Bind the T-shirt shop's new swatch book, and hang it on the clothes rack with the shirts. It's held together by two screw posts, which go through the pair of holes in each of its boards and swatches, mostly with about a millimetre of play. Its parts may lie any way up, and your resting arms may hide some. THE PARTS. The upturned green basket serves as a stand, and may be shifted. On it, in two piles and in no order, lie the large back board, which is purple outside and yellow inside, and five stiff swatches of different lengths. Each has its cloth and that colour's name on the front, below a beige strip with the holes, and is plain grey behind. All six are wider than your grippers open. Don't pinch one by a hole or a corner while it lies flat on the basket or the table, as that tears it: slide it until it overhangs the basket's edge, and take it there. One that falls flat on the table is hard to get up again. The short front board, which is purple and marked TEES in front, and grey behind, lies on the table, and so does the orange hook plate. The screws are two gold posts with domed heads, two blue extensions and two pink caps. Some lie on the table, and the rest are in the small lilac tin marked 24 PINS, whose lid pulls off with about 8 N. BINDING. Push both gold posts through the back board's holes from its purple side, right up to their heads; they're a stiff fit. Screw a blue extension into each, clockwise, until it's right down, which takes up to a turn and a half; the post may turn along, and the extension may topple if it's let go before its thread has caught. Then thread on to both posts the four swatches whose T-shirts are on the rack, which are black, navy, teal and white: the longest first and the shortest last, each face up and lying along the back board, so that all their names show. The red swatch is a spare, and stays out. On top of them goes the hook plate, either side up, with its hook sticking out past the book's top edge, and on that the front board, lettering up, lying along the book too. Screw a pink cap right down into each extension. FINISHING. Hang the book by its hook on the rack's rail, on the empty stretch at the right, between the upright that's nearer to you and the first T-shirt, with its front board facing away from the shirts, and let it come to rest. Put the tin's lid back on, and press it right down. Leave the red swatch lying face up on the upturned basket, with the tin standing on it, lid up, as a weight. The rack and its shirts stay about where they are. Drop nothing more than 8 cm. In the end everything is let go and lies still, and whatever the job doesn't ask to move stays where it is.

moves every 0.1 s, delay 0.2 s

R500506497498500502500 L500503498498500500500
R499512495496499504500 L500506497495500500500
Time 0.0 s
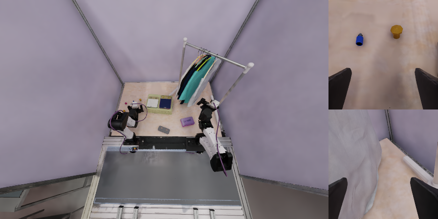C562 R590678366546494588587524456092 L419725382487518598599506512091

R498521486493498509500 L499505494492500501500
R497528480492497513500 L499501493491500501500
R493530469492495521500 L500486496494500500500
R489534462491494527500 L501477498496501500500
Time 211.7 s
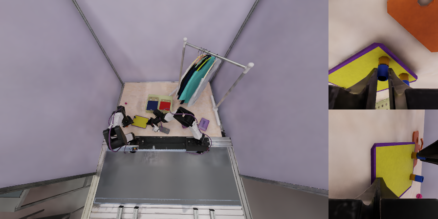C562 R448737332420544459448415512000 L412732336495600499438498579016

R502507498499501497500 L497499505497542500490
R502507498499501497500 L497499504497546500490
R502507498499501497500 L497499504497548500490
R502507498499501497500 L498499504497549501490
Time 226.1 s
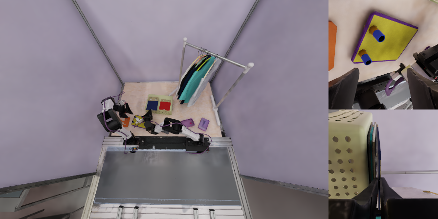C562 R457716364481499598498400498004 L410716349548586514582450527069

R502501503
R502501503
R502501503
R501501502
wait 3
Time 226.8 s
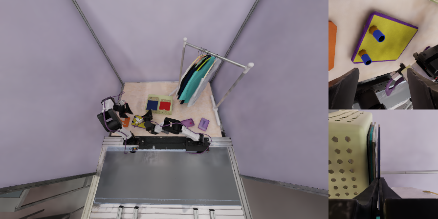C562 R457715364481499598498400498003 L410716349548586514582450527069

hold
hold
hold
hold
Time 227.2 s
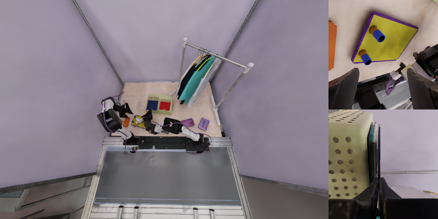C562 R457716365481499598498400498003 L410716349548586514582450527069

R501496500499500499498
R500492500499500498498
R499483500499497493498
R497474500499493490498
R494473496498483482498
R492476492498473476497
R488484482496464475497
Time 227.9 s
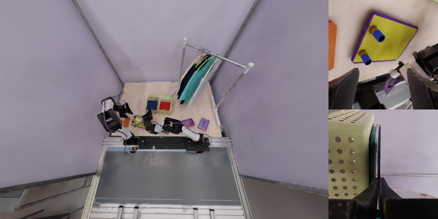C562 R457715365479501598492400499003 L410716349548586514582450527069

R483493473495459477497
R479499464492455482497
R478501458490452486497
R478500456487452492497
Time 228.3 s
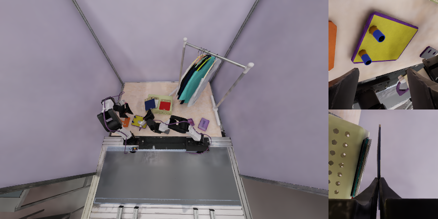C562 R455711361452513587470405498003 L410716349548586514582450527069

R480497455485452496497
R482496458484456500497
R485496458484459501497
R486498458484463503497
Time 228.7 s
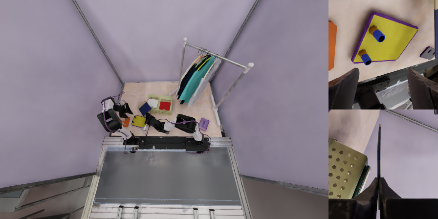C562 R449712351422527557464407494003 L410716349548586514582450527069

R489500458483466504497
R489496459483470507497
R489490460484474510497
R491495463485479510497
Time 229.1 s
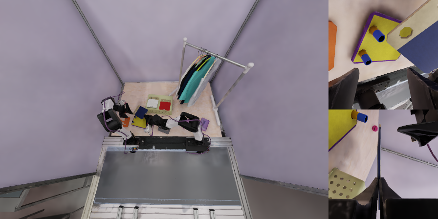C562 R445712344408530526468406496004 L410716349548586514582450527069

R493503467487484509497
R498513475490490505497
R502525482492494501497
R504522486494496499497
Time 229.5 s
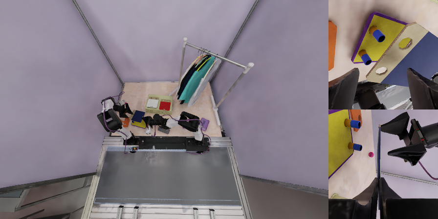C562 R441711336403524506476403501004 L410716349548586514582450527069

R503512488495497500497
R503503490496497501497
R503501490497497502497
R503502490497497501497
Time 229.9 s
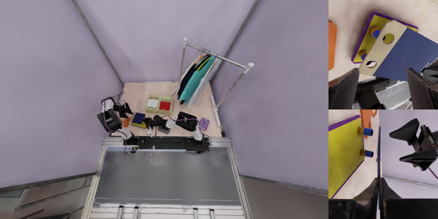C562 R441717334403526502474403504004 L410716349548586514582450527069

R503502491497498501497
R503503492497498500497
R502501494
R500499495
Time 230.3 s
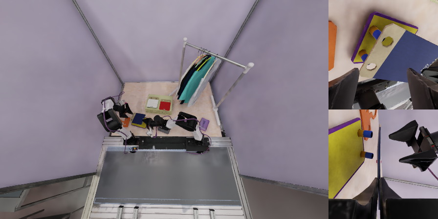C562 R442717333403525501475403505004 L410716349548586514582450527069

R499497497
R499497498
R500498500
R500497501
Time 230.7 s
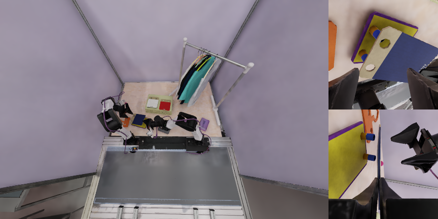C562 R442718332403525499475403507004 L410716349548587514582450527069

R500497501
R500498501
R500498501
R500498501
R500498501
R500498501
R500498501
R500498501
R500500501
R500501501500501501497
R500504501
R500507501
R500512501
R501517501
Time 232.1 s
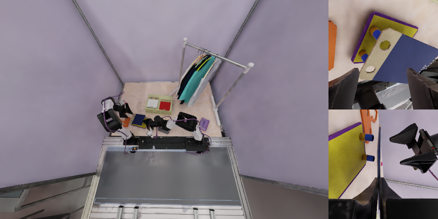C562 R442717332403524499476403506003 L410716349548587514582450527069

R501519501
R502520500498500497497
R503517500498500497497
R503515500498500498497
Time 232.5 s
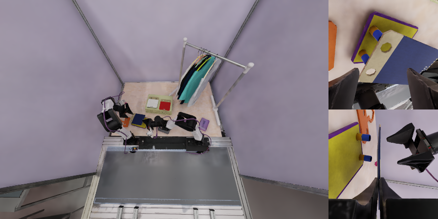C562 R441717332402522499478403506003 L410716349548587514582450527069

R504515499
R505514499
R505514499
R505513500
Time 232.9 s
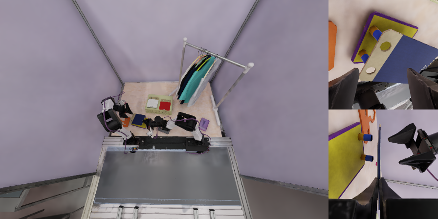C562 R442717332402522499478403506003 L410716349548587514582450527069

R503513500
R502514501
R501515501
R500518501498501497497
